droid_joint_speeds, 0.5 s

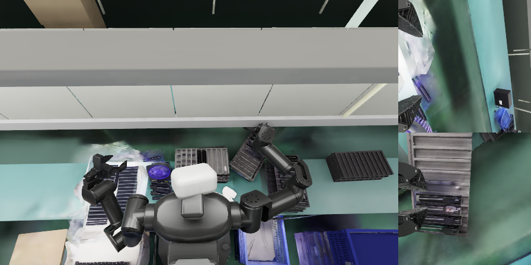R joints -52 -63 55 -107 12 71 74, 484 -424 203, 20 -8 -98, 81 -54 21, 27. L joints 12 15 45 -132 -18 55 -81, 376 442 245, 75 -31 -58, -37 -93 1, 92. Camera -91 -12 1440, 47 -2 -88, -2 -100 1

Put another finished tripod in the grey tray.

[0.35, 0.27, -0.22, 0.47, 0.01, -0.27, -0.34, 0.71, 0.00, 0.00, 0.00, 0.00, 0.00, 0.00, 0.00, 0.00]
